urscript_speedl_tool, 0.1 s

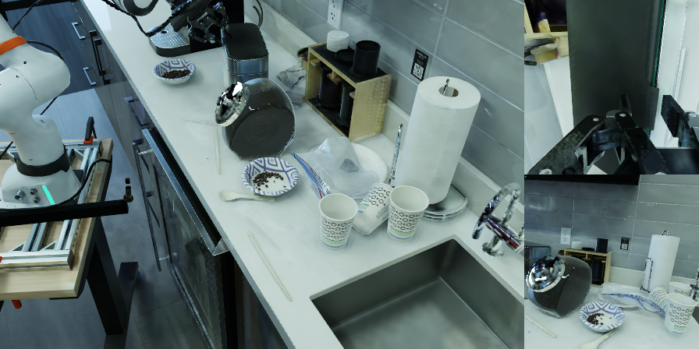R -112 695 1438, 63 77 12, -76 64 -14, 36. Camera 921, 0 65 76, 100 0 0

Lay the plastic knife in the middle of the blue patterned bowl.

speedl(in_tool([0.000, 0.000, 0.000, 0.00, 0.00, 0.00]), a=5)
rq_move(152)
